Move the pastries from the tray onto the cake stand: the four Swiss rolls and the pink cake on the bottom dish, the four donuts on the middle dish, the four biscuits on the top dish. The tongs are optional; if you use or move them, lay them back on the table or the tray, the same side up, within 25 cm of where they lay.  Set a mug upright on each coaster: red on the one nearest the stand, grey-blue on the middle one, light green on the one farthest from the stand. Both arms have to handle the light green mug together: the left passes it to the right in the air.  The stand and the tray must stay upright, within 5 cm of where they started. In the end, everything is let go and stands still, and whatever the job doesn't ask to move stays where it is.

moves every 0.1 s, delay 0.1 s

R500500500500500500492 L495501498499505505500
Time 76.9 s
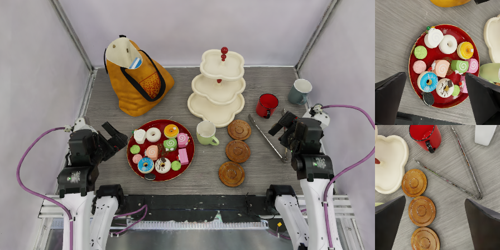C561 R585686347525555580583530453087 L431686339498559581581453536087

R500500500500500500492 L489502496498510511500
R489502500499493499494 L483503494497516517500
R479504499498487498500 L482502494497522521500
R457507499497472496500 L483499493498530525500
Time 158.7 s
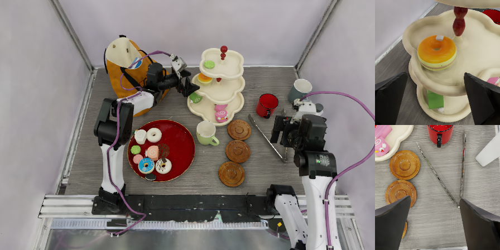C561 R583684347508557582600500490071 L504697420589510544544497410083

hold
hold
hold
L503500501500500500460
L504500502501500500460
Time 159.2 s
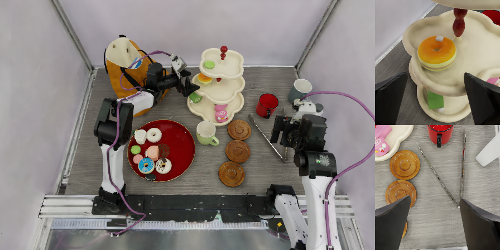C561 R583684347508557582600500490071 L504697420589510544544498410073

L506500503501500500460
L508500503501501500479
L510500505501501500483
L510501506501501500493
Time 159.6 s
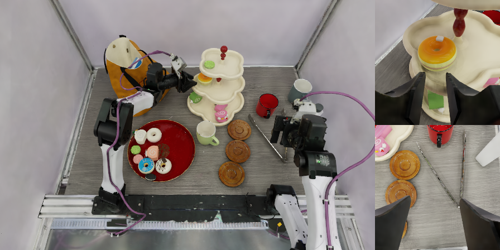C561 R583684347508557582600500490071 L505696420589510544544498410024

L516503508
L522509509
L527514511
L530521511496501501500
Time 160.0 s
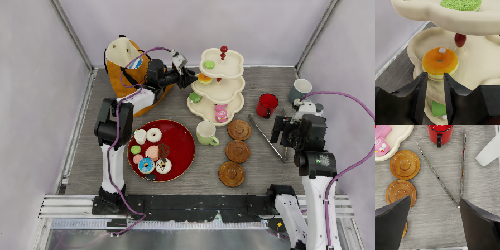C561 R583684347508557582600500490071 L508690422590506544544502410024

L528528511495501502500
L526529511494500502500
L519526508495500502500
L514523505495500502500
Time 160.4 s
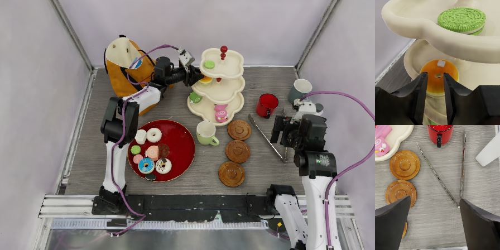C561 R583684347508557582600500490071 L514692425590507544544501410024

L509522503496500501500
L508521503496500501500
L508521503497501501500
L508521503497501501500
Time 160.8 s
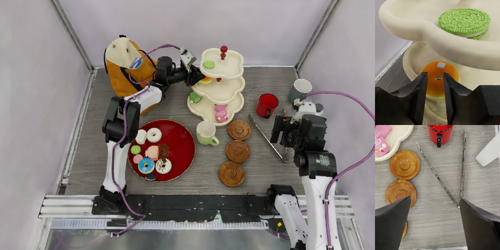C561 R583684347508557582600500490071 L514693425589508544544500410024

L502514498497501501500
L494502493
L481495486
L470491481
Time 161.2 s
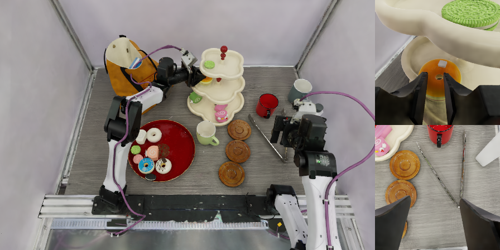C561 R583684347508557582600500490071 L515695426589509544544499410024

L462489476
L458489477
L464490481
L473488484
